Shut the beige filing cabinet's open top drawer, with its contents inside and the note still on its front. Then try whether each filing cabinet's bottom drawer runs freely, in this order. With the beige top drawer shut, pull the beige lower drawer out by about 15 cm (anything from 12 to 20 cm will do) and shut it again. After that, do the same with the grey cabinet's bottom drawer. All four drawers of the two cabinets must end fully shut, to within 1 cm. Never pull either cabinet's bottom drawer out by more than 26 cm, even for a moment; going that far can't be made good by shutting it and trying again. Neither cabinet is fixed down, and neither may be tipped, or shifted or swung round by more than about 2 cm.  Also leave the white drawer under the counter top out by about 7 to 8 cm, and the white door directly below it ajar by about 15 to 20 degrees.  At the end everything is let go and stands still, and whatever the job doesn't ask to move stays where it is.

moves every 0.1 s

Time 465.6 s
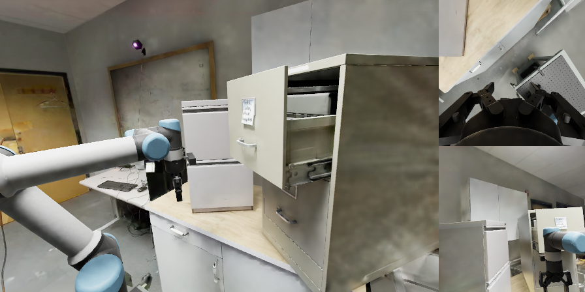C513 R453593431501600501528501404085

R504498501501499498500
R516492504504496494500
R533483506507492487500
R549473507509487480500
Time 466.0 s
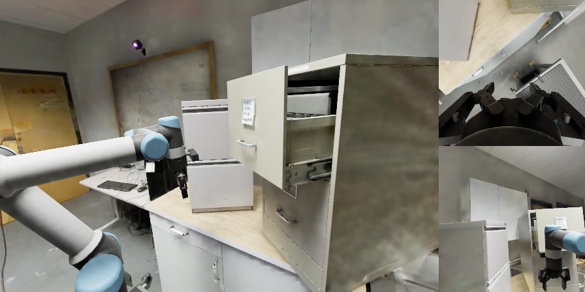C513 R461589432512599508534503406085

R559462505509484474500
R563452500508483469500
R562444494505483466500
R556440489501485465500
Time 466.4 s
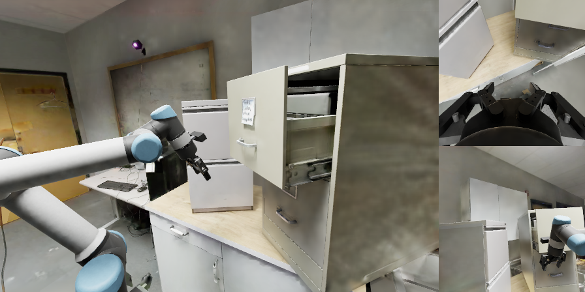C513 R483571432545586522553494415085

R548440486498487466500
R537445484496490470500
R526456485495492476500
R515473489496496485500
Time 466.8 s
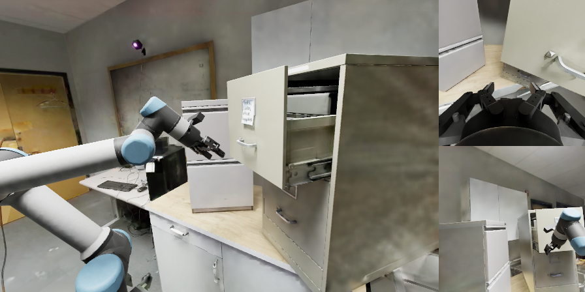C513 R496552427570566526556471423085

R506490495498498493500
R501500499
R500503500
R500503500
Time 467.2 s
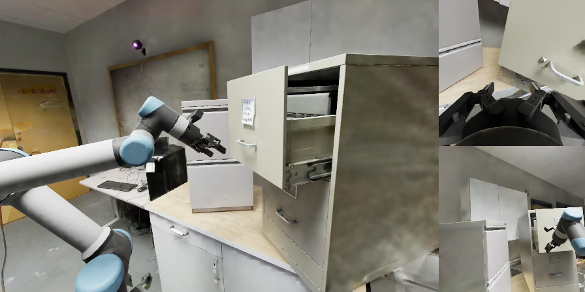C513 R497550427573563526556468424085

R500503499
R500503500
R500502500
hold
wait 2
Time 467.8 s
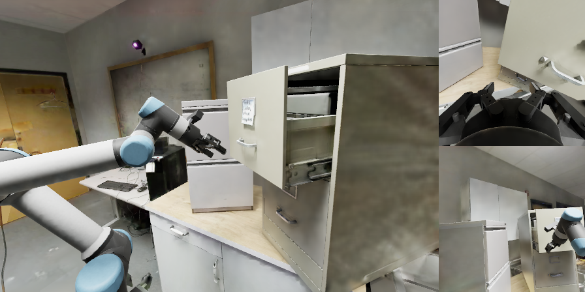C513 R497550427572564526556468424085

R504501501496497499460
R507501502493494498460
R512500504491493497460
R514499506492493497460
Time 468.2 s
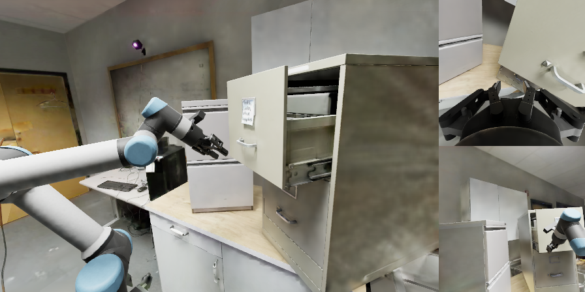C513 R500551427572564526560461430048

R515498506493494497460
R515498506493494497460
R515497506493494497472
R515498506493494498487
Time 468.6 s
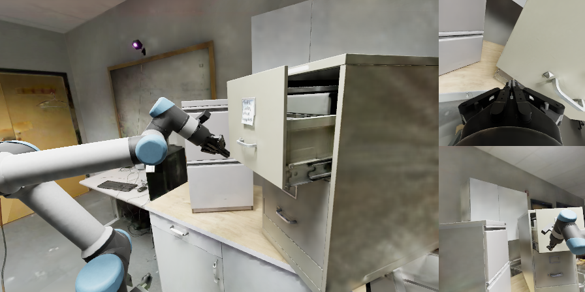C513 R505551429572564525564453439001

R513498505493493497500
R511498505492492497500
R509497504494494497500
R508497503497497499499
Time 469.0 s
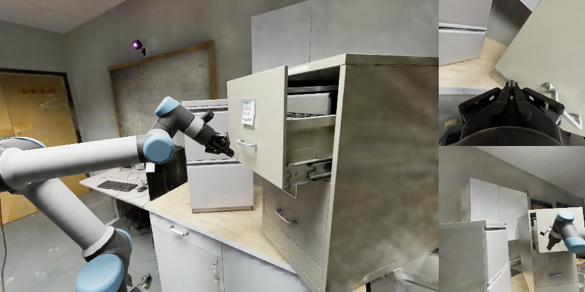C513 R509551431572565526567446448001

R507498503
R507498503
R508498503
R508498503
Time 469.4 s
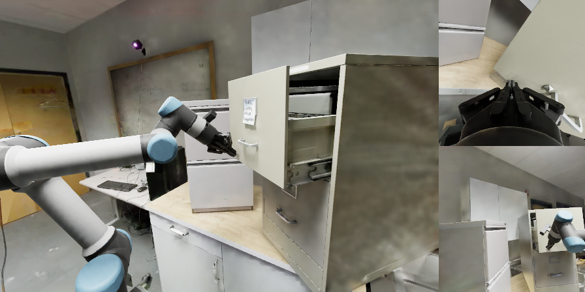C513 R511551432572565526567446449001

R512498505
R515498506
R517498506
R517498506
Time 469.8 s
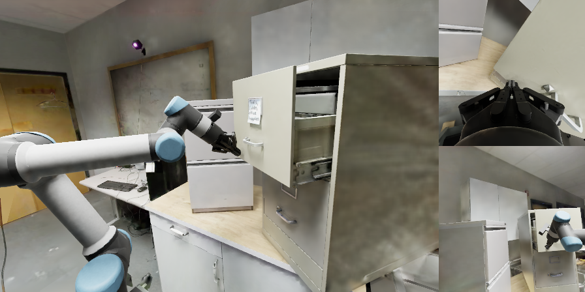C513 R516551433572565526567446449001

R517498506
R518498507
R517498506
R515498506
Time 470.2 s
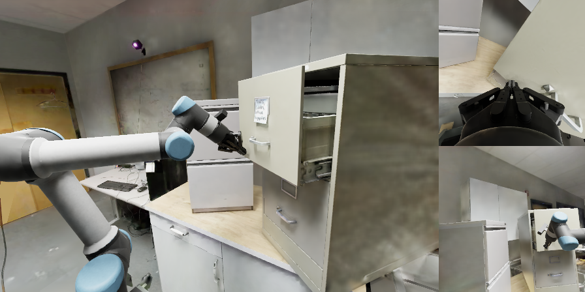C513 R522551435572565526567446449001

R514498505
R515498506
R517498506
R518498507
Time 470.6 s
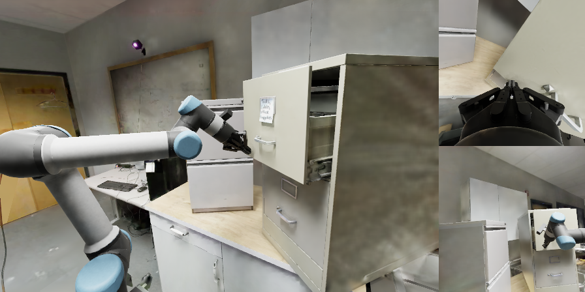C513 R527551437572565526567446449001

R517498506
R517498506
R517498506
R516498506
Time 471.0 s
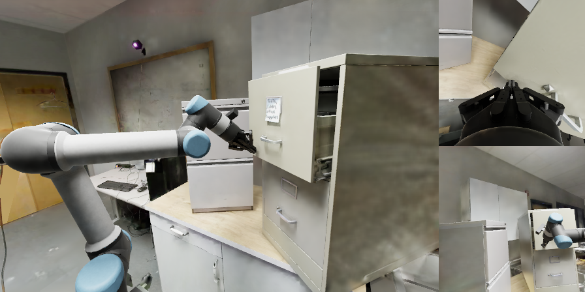C513 R532551439572565526567446449001

R515498506
R516498506
R517498506
R517498506
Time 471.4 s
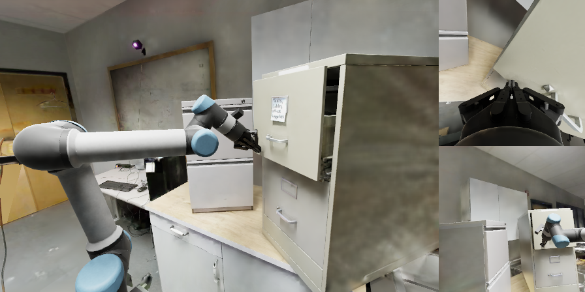C513 R538551441572565526567446449001

R517498506
R517498506
R518498507
R515498506
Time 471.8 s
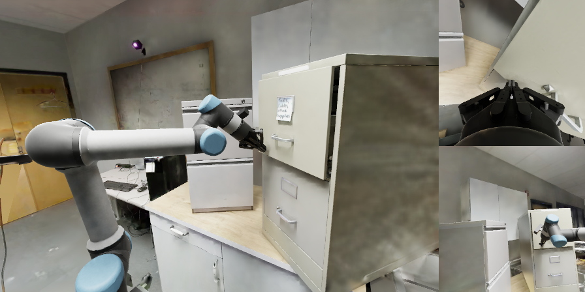C513 R543551443572565526567446449001

R514498505
R511498504
R510498504
R508498503
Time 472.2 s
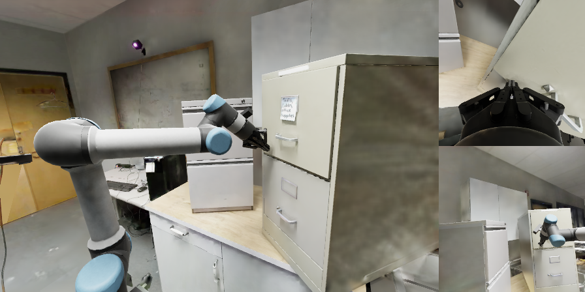C513 R547551444572565526567446449001

R507498503
R505498502
R504498502
R503498501
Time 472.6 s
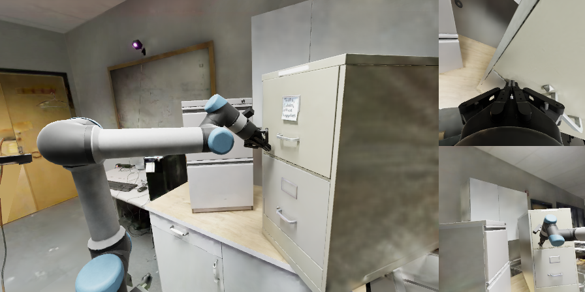C513 R548551445572565526567446449001

R503498501
R502498501
R499495500500499495530
R495491499499497492530
R487485496498495485528
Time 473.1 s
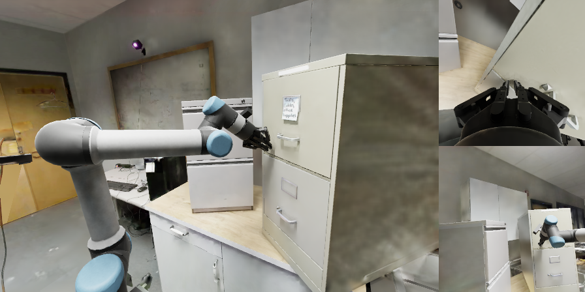C513 R547549444575560527564442450020

R481481494497494482516
R477479492496494478505
R476478492496495479500
R479481492496495479500
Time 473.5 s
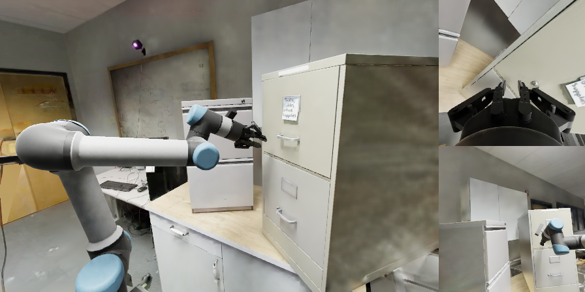C513 R540543442586541530551425457031

R481483494496496480500
R490490496497497487500
R495495499499499494500
hold
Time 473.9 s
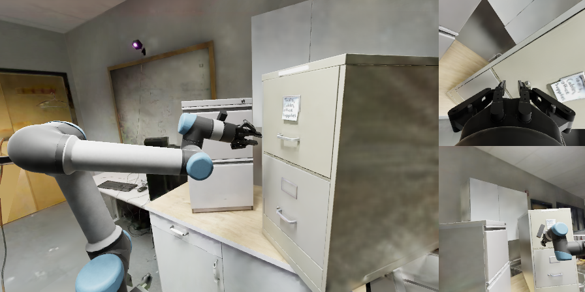C513 R536539440590529532541417461031

hold
hold
hold
R504508498498500500500
R514531492493498500500
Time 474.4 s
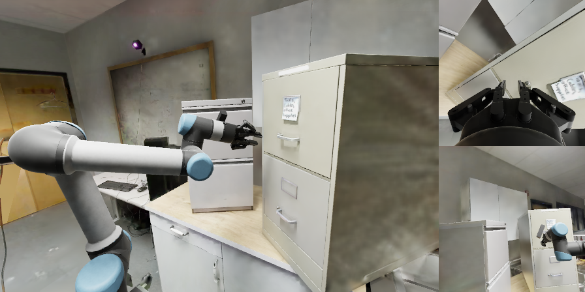C513 R537541440590529532541417462031

R526563482486496501500
R532593471480494501500
R530610462476492501500
R521616457475491501500
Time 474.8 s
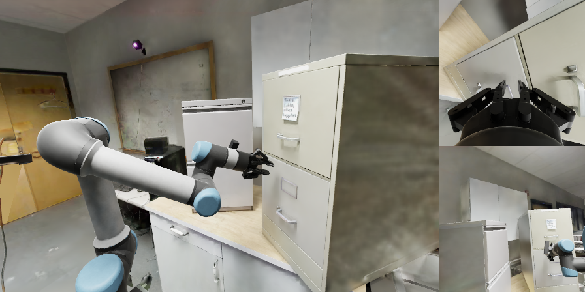C513 R547573429587538530543411487031

R511611455477490502500
R501597459480491502500
R495575467485492501500
R494547479490495500500
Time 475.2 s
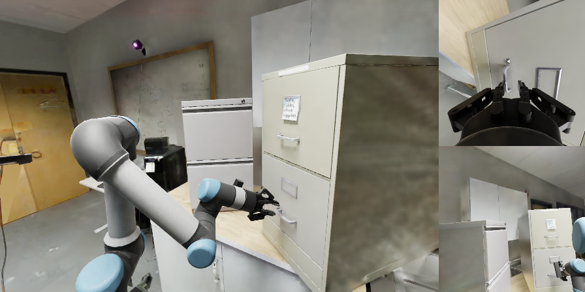C513 R547605416584546530544411513031

R496521490496498500500
R499505498
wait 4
R503502501
R506503502
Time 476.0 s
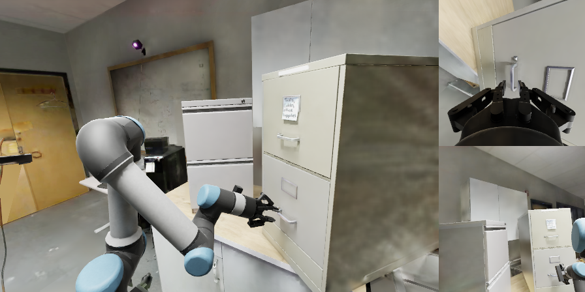C513 R547609415583547529544412515031

R511506503
R513506504
R515508505
R511505505
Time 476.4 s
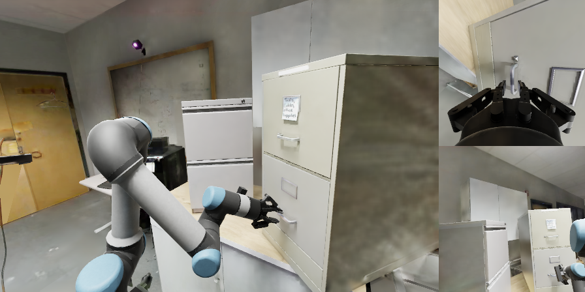C513 R552612416583547529545412515031

R510505504
R508503503
R509504503500500500494
R507503503500500500494
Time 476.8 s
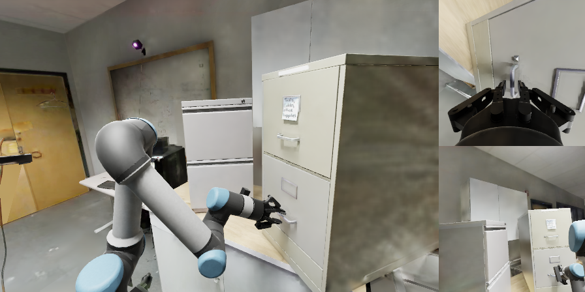C513 R554613417583547529545412515028

R506502503500500500490
R504501502500500500495
R503500501500500500491
hold
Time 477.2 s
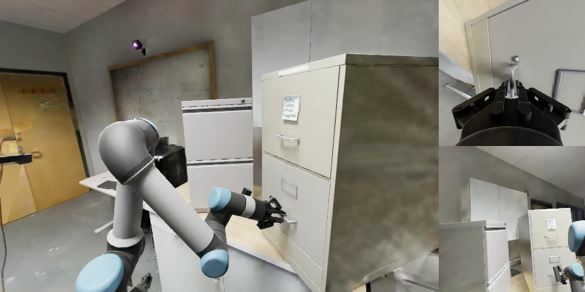C513 R556614418583547529545412515017

R501500500500500500491
R500500500500500500495
R500500500500500500491
R500501500500500500495
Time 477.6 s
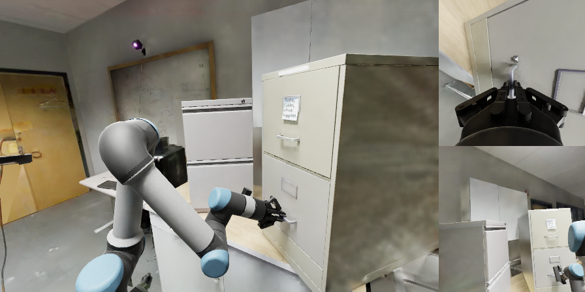C513 R556613418583547529545412515011

R499501500500500500489
R499501500500500500489
R497501499500500500489
R495501499
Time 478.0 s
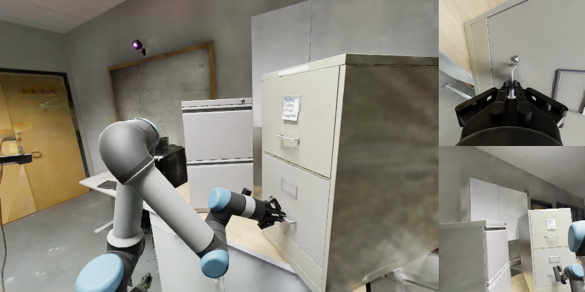C513 R555613417583547529544412515011

R492501498
R490501497
R486501496
R484501495
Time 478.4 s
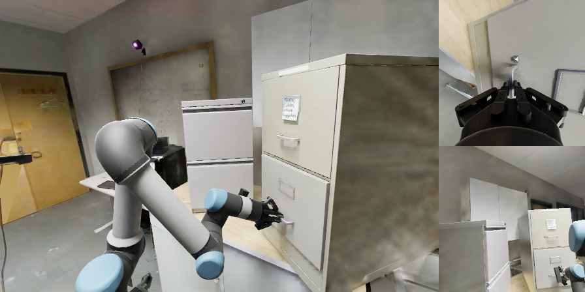C513 R552613416583547529544412515011

R482501494
R482501494
R482501494
R483501495
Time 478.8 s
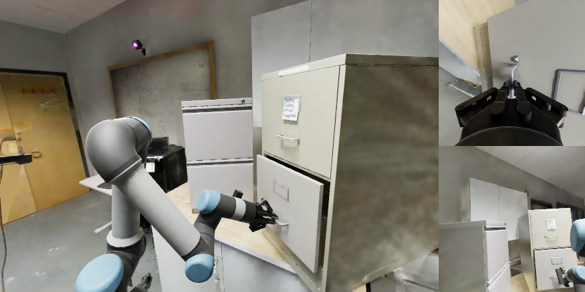C513 R546613414583547529544412515011

R483500495
R485500495
R484500495
R484500495
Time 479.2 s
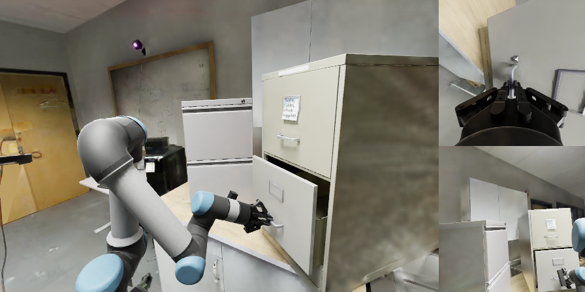C513 R541613412583547529544412515011

R482500494
R483500495
R483500495
R483500495
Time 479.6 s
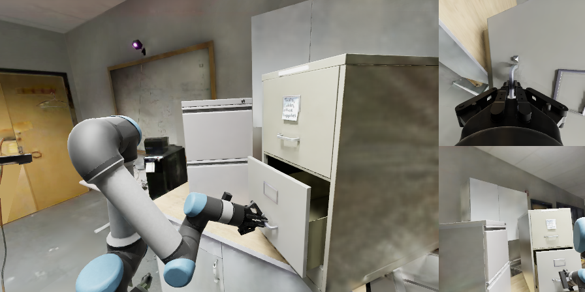C513 R536613410583547529544412515011

R483500494
R484500495
R486500496
R487500496
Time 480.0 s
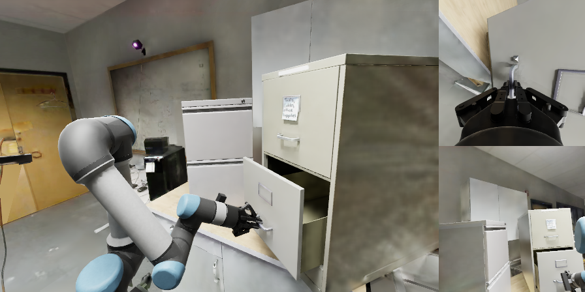C513 R531613409583547529544412515011

R488500496
R489500497
R490500497
R491500497
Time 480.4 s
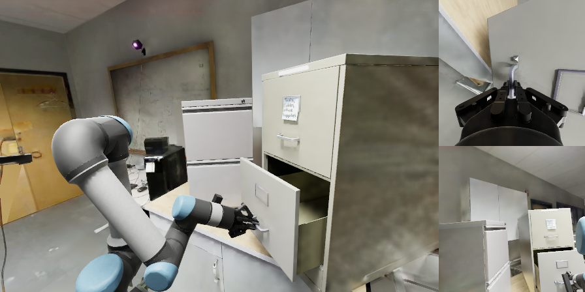C513 R527614407583547529544412515011

R491500498
R492500498
R493500498
R493500498
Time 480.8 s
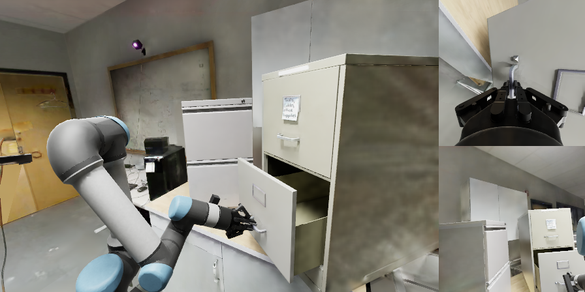C513 R525614407583547529544412515011

R494500499
R494500499
R495500499
R495500499
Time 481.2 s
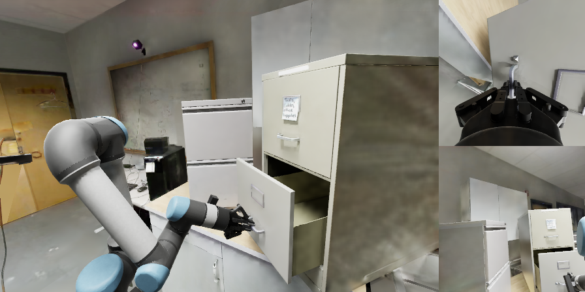C513 R523614406583547529544412515011

R496500499
R496500499
R496500499
R496500499
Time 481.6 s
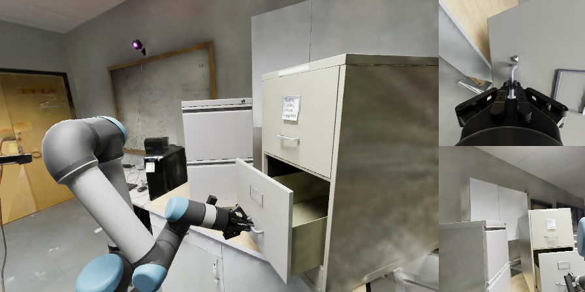C513 R522614406583547529544412515011

R496500499
R496500499
R496500499
R496500499
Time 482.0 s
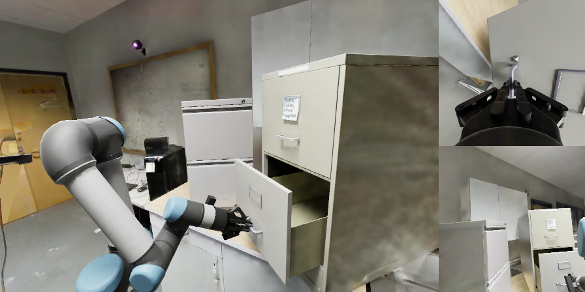C513 R521614405583547529544412515011

R496500499
R496500499
R497500500
R497500500
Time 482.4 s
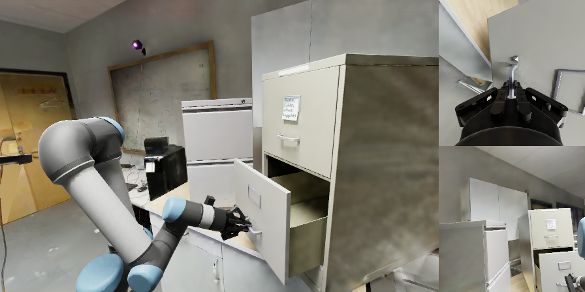C513 R521614405583547529544412515011

hold
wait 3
R500500501
R502500501
R505500502
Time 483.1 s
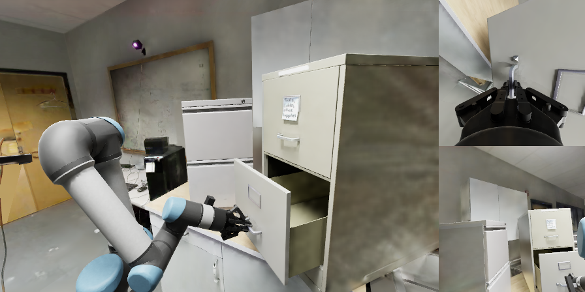C513 R521614405583547529544412515011

R508500503
R512500505
R514500506
R516500506
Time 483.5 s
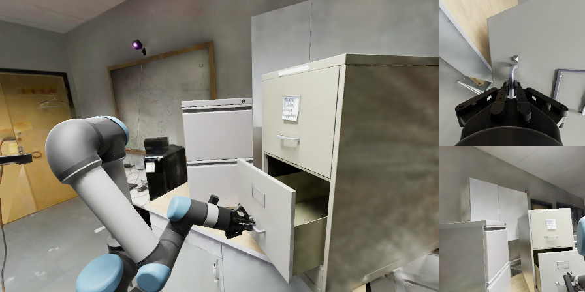C513 R525613407583547529544412515011

R516500506
R516500506
R516500506
R516500506
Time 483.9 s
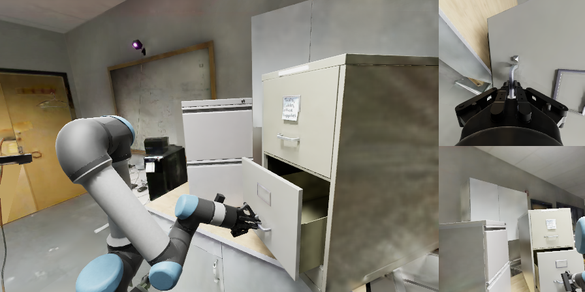C513 R530613409583547529544412515011

R516500506
R516500506
R516500506
R517500506
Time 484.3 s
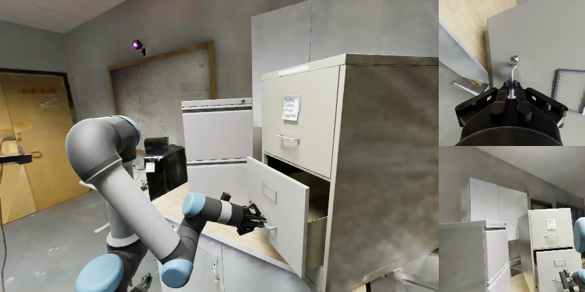C513 R536613411583547529544412515011

R517500506
R516500506
R516500506
R516500506
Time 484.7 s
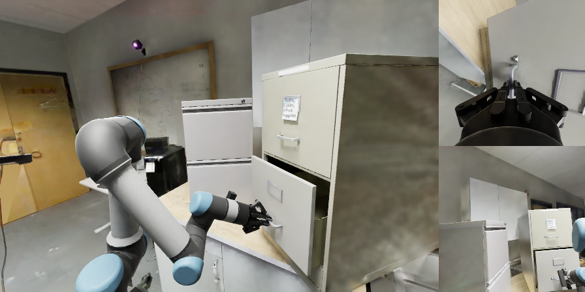C513 R541613412583547529544412515011

R517501506
R516501506
R516501506
R516501506
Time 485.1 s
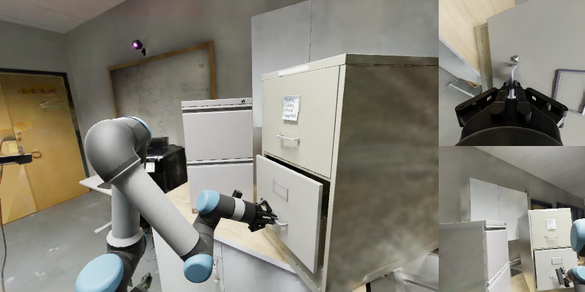C513 R547613414583547529544412515011

R517501506
R516501506
R514501505
R512501505
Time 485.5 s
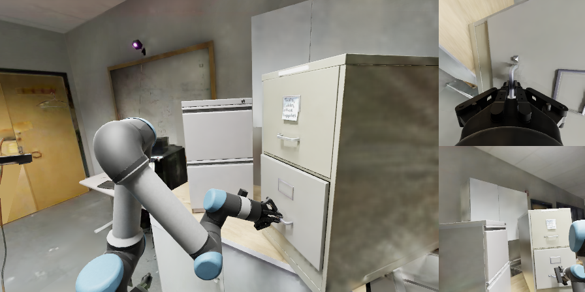C513 R552613416583547529544412515011

R510501504
R508501503
R505501502
R504501502
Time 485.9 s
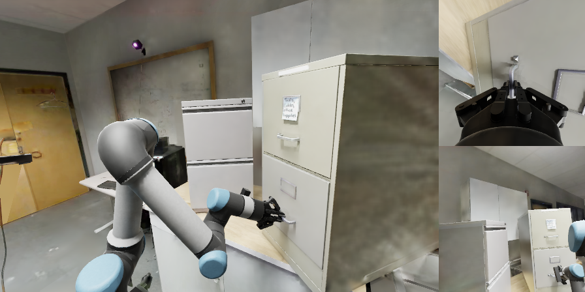C513 R555613417583547529544412515011

R503501501
R503501501
R502501501
R502501501
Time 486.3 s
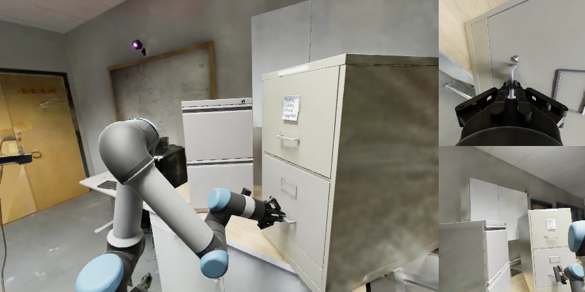C513 R555613417583547529544412515011

R501501501500500500514
R501501501500500500508
R501501501500500500520
R501500500500500501511
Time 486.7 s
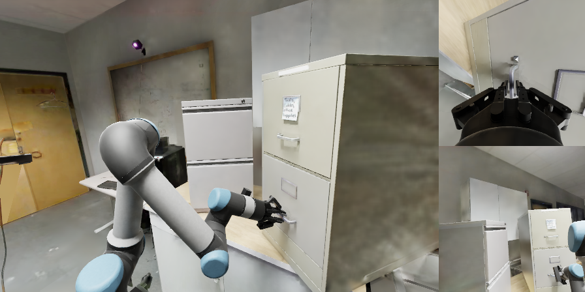C513 R556614418583547529544412515026

R496497498500500500510
R491493497
R481485493502500493507
R474478491504500487507
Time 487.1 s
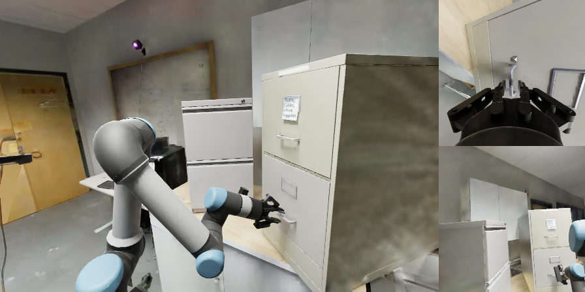C513 R552611416585543530541410514035

R469473489506500481515
R469471489507500479509
R480481493505500486508
R491492496502500494500
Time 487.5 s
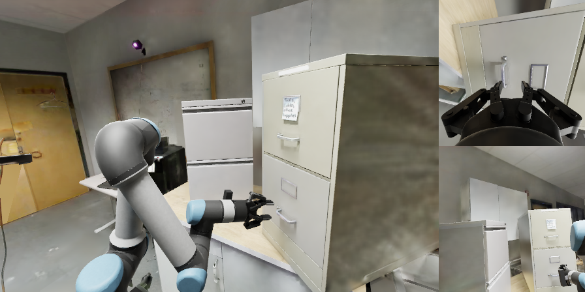C513 R543602413592523532521403507046

hold
hold
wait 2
R501494511502497498500
R503481542507489493500
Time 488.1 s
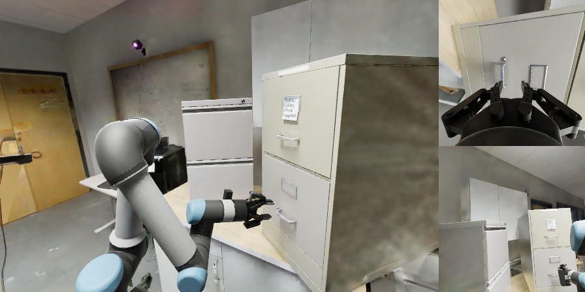C513 R543601415591521535520402507046

R500465585514478487500
R486455626521467482500
R461455650524458481500
R466474602516471488500
